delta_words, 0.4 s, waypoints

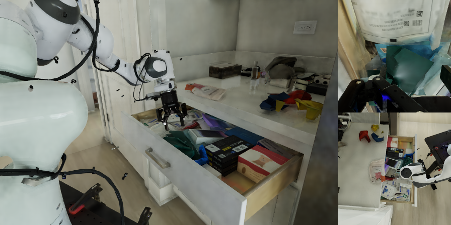R 16 414 832, 17 94 -31, 87 0 49, 77. Camera 316, -1 38 93, 100 3 0

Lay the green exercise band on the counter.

R right 10 down 35 near 4 tipaway 0 open 1
